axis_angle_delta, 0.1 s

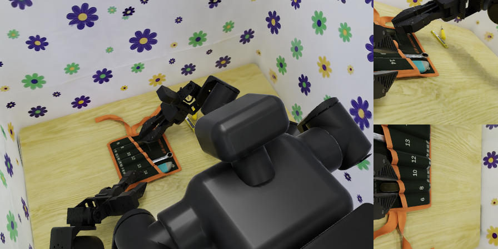R 486 24 39, 12 76 -64, 99 -16 -1, 21. L 335 119 60, 41 -75 -52, -70 10 -71, 28. Camera -203 281 1108, 50 -31 -81, -53 -85 0

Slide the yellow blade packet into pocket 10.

right position: 0.1 -1.2 1.4; rotation: 0.14 -0.26 -0.95 7.4
left position: 0.0 0.0 0.0; gripper: 3.0
